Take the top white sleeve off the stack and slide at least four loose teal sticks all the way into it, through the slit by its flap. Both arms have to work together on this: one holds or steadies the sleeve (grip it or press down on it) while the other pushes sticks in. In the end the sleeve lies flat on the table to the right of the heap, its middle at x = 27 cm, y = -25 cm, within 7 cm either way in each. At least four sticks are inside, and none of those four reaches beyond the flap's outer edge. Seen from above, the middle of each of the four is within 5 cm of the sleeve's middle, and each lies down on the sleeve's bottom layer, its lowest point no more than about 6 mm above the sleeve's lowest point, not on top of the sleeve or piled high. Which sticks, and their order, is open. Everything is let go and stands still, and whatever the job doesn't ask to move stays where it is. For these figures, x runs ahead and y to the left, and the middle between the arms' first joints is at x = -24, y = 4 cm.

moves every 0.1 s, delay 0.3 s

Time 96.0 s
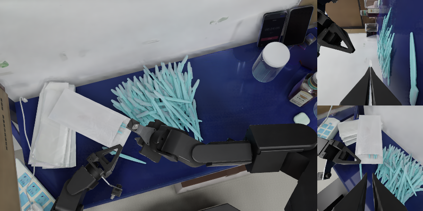C573 R482769312443577527544501590012e586734302 L469782307572500569501600500001e407749211

R505503501
R505503501
R505503500
R503502499
hold
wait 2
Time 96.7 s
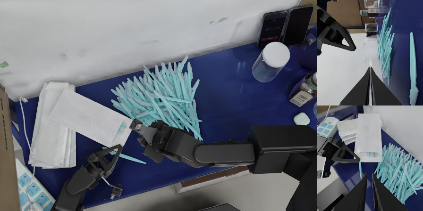C573 R484769312443577527544502590012e588735302 L469782307572500569501600500001e407749211

hold
R515498503502505501500 L515500501500502501500
R530497505503510502500 L529500501500505501500
R538498503502511501500 L542497500501508499500
R522498499501506501500 L532494502502505498500
R518495498502505502500 L529494502501505499500
R526495502503509502500 L531497502500506501500
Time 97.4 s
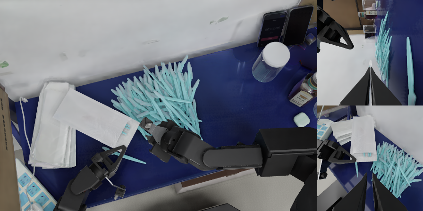C573 R492769314445575536553499585012e594736300 L474784307574502567499600499001e408750212

R537498503502510501500 L540495503501507500500
R523499501501506500500 L531493502502505498500
R521496501502506501500e516506490 L529495501501505499500
R526495503503509502500e519508487 L531499502500505501500
R536499502501511502500 L539497503501507500500
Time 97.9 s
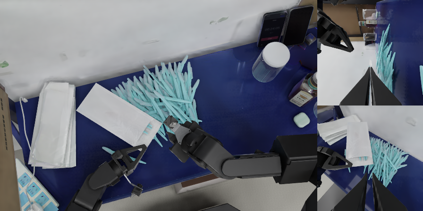C573 R506767316450573547566496575012e605737296 L489783307580501560499600499001e413754218

R523500501501506501500 L531493502501506499500
R521496502502506502500 L528496503500505500500
R527495503503509502500 L530499503500505502500
R537497504503511501500 L537499503500506502500
R523499502501506500500 L529496503501505500500
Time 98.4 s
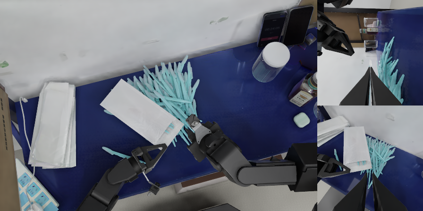C573 R519766318456569557576495565012e614738291 L503783307584501554500600498001e419757224

R520498501502506501500 L527498504500505501500
R527496504503509502500 L529502505499505502500
R537499504503511502500 L535502506499506503500e521506520
R524499503502507501500e514502487 L528499503500505501500
R520499501501507501500 L525499505500504501500
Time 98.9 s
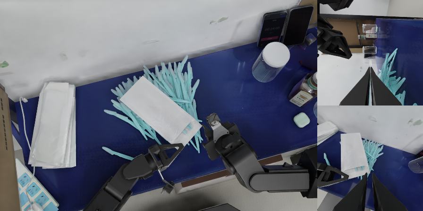C573 R533764320464565567585494552012e622738286 L516783308588504547497600496001e424759231

R527498504502510502500 L527504507498505503500
R536500505503511501500 L533506508498506504500
R525500504502507500500 L528499505499504501500
R522500502501507501500 L526500504499504502500
R527498504503509503500 L528505506498505504500
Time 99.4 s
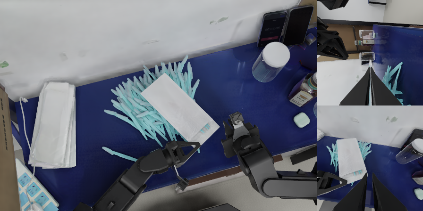C573 R548763322474561575593494537012e630738279 L530785309592509539493600493001e432761238

R537501504503511501500 L533506508498506505500
R525504502500508500500 L528499506500505502500
R521501503501507501500e509505484 L526501505500505502500
R527500505502509502500e511506479 L527508507498504504500
R537503505502512502500 L531511509497505506500
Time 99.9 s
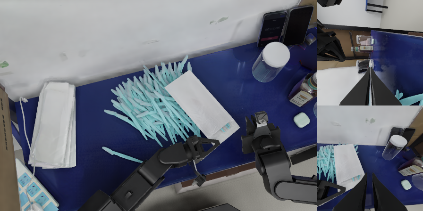C573 R563763324486556582598494521012e638736272 L545785310595513530489599491001e442761247

R525503504501508501500 L526502505499504503500
R525502504501508500500 L523503507500503503500
R530503505501510501500 L522511508498503505500
R539504506502512501500e511504476 L524517511497503507500
R527504505501509500500e506507482 L521506506499503504500
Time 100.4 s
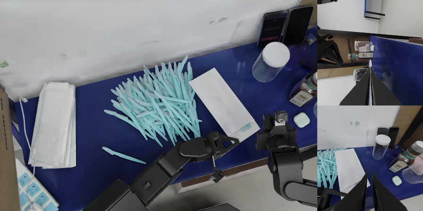C573 R575762326496552586600496507012e643737264 L559786311596517521485598489001e453760254

R526507504500509501500 L520507507499502504500
R530504506502510502500 L519513510498502506500
R538506506501513502500 L523519513497502508500
R526506504500509501500 L519508507499502504500
R511504503500504500500e500506492 L508507505
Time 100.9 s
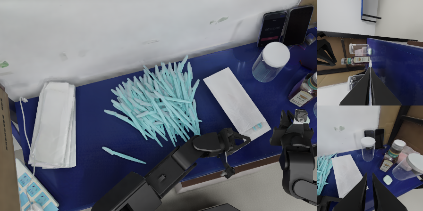C573 R589761328508547588600498492012e647737256 L568791313596524516478596485001e463758260

R503505501e498507494 L498511503
R502506500 L494513504498498504540
R498507500 L496507501497499504540
R497507500 L499500500491497501539
R498504501 L500495501485495498519
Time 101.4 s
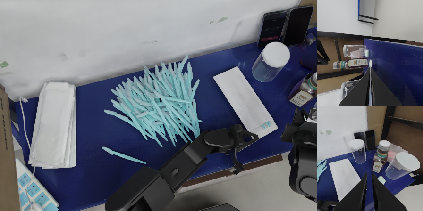C573 R598761329516545588598499482012e649738251 L575794315595529514474595484006e472756263

R499502501 L500491502484494496517e497497502
Re498506496 L499491502484493496512e497498501
Re497507495 L497494501487496499514
L496496501486495497509
R502502499 L495497503486494498511
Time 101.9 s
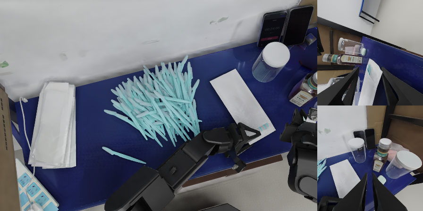C573 R598762329516546587598499482012e649739251 L575795315594531514476588459056e471756263

L495497502486494498508
L497496500486494497511
L497498499485494496508
L495490497487495496505
L491480498490496497500
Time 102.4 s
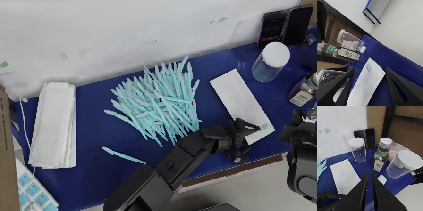C573 R597762329516547587598500482012e648741250 L573793316593533514483575437074e470756263

Re498505496 L487471502493497497500e482496501
Re498506495 L483473507494497498500e481493503
R499502499 L483481509497498501500
R498502499 L487478513499497499500
L490481509499498499500
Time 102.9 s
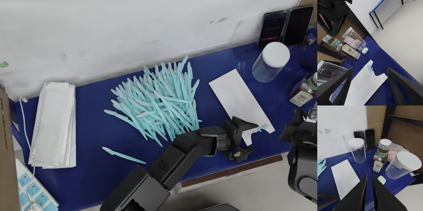C573 R598762329517546587598499482012e648741249 L570786314594532513491560420079e467757261

L490485508
L489487509500499499500
L490489509e490490506
L491490509500498500500e491490506
L490494507500499502500
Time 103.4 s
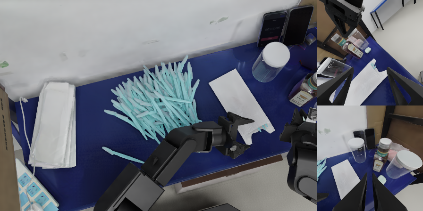C573 R598762329516546587598500482012e647742248 L566779316594532513492556418079e463756262

L493495503
L494494504
L494494504
L495496504
L495498504
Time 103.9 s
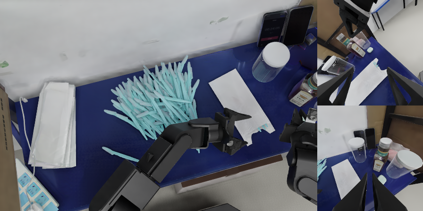C573 R598762329516546587598500482012e647743248 L564776318594531514494555416079e461753263

L495498504
L496498504
L495498504
L496498503
L498499502
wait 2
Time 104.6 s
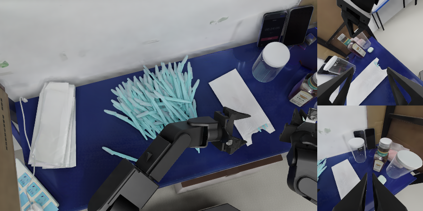C573 R598762329516546587598500482012e647743248 L563775319594532514494555417079e460753264

hold
hold
hold
hold
hold
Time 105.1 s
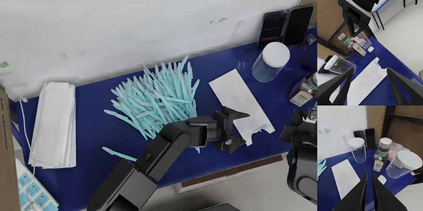C573 R598762329516546587598500482012e647743248 L563775319594532514494555417079e460752264

hold
hold
hold
hold
hold
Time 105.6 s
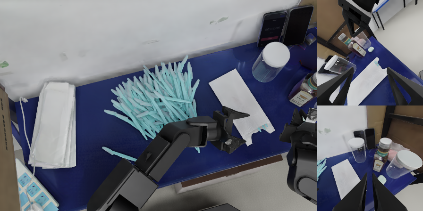C573 R598762329516546587598500482012e647743248 L563775319594532514494555417079e460752264

hold
hold
hold
hold
hold
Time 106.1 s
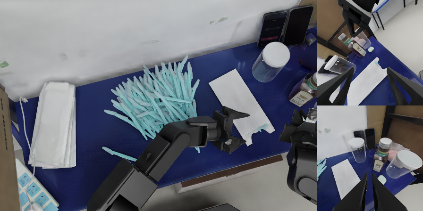C573 R598762329516546587598500482012e647743248 L563775319594532514494555417079e460752264

done
